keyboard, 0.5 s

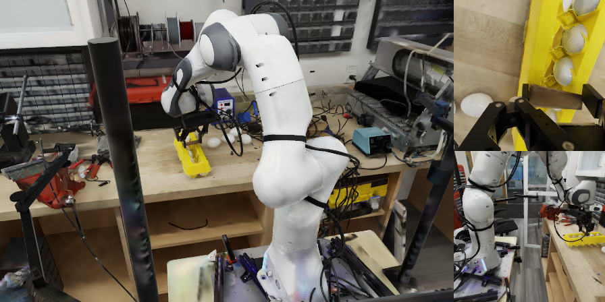R -142 677 1201, -1 99 15, -89 6 -45, 66. Camera 772, 0 51 86, 100 0 0

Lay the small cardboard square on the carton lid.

> a1 f13 w1 x41
